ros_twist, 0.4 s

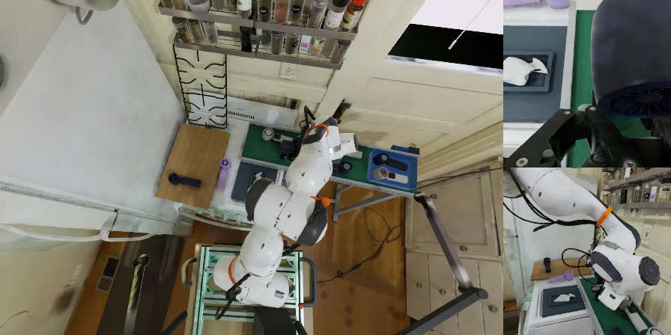R 554 -131 128, 11 73 -68, 99 -16 -1, 39. Camera 132 -7 1152, 31 3 -95, 6 -100 -1

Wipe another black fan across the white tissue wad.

twist: {linear: {x: 0.000, y: -0.003, z: 0.016}, angular: {x: -0.02, y: 0.00, z: 0.00}}
gripper: {position: 0.076}
